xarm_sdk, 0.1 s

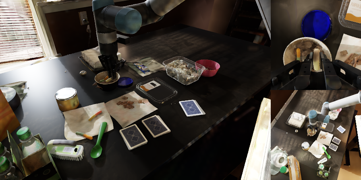R 687 27 80, -1 0 -100, -100 7 1, 13. Camera 190 499 473, 50 -64 -58, -80 -60 -3
arm.set_servo_cartesian([686.6, 27.1, 79.8, 179.6, 0.1, -94.2])
arm.set_gripper_position(133)

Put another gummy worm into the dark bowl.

arm.set_servo_cartesian([688.0, 26.7, 77.7, 179.8, 0.0, -94.1])
arm.set_gripper_position(0)
